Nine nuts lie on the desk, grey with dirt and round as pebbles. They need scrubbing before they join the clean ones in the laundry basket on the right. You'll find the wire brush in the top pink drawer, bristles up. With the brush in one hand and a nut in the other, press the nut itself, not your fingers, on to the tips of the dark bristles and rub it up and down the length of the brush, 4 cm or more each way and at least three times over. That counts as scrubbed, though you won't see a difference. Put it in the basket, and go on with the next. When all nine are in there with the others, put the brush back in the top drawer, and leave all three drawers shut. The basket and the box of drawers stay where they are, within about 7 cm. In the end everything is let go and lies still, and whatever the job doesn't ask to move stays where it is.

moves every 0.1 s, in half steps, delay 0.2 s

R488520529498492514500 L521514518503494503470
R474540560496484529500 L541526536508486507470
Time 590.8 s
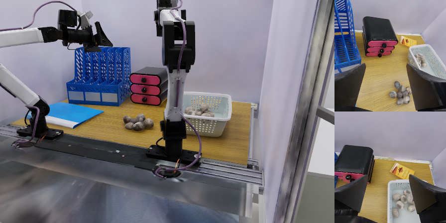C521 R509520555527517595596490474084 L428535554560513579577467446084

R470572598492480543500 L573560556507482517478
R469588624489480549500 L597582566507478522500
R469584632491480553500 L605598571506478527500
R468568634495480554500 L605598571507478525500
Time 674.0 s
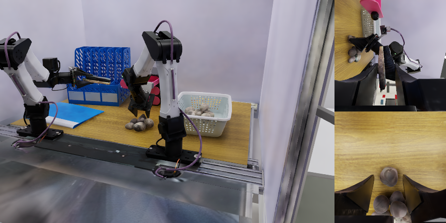C521 R470617537516577562596503471058 L411572547595503530502400502033

R509516502
R507512501
R507508501
R508508499
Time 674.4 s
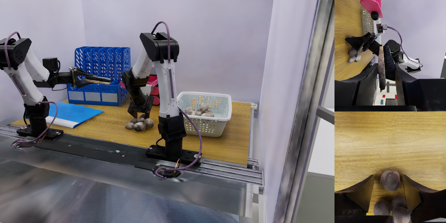C521 R470620538518578560596501471058 L411572547595503530502400502033

R510506498
R510506498
R510506498
R510506498
R508506497
R505506497
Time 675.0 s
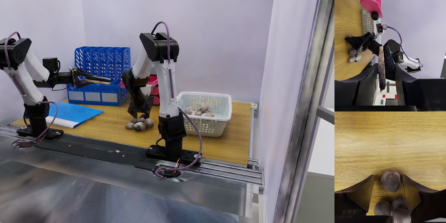C521 R470620539517578560596501471058 L411572547595503530502400502033

R504506495
R504506495
R503504497
R503504497
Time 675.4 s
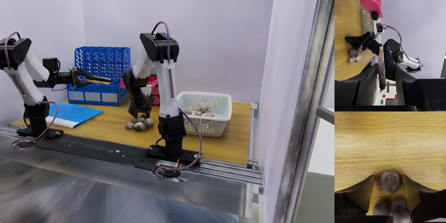C521 R470621539518578560596500471058 L411572547595503530502400502033

R501504496
R501504496
R501504496
R501504496
R500502497
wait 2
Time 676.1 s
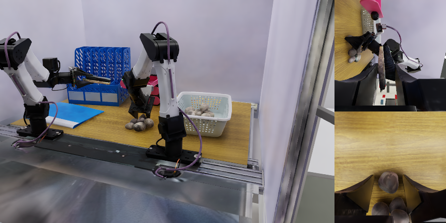C521 R471621539518578560596500471058 L411572547595503530502400502033

hold
R500500500498500499460
R500500500498500499460
R501500498498500499460
R501500498498500499462
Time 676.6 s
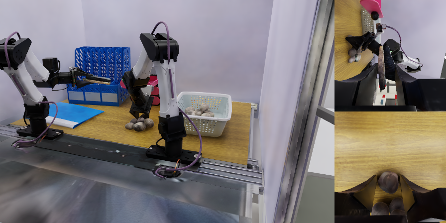C521 R471621539518578560596500471043 L411572547595503530502400502033

R500500497498500499462
R500500497498500499462
R486466504508472507490
R471432509519442514490
